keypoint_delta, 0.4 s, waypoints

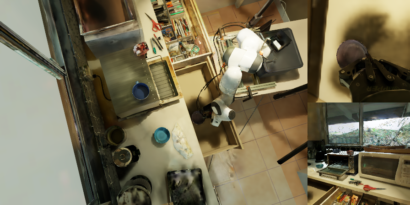R 427 1710 207, -35 93 12, 86 26 44, 4. Camera 1773, 0 98 18, 100 0 0

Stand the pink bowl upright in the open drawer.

R501507488470490483525508511
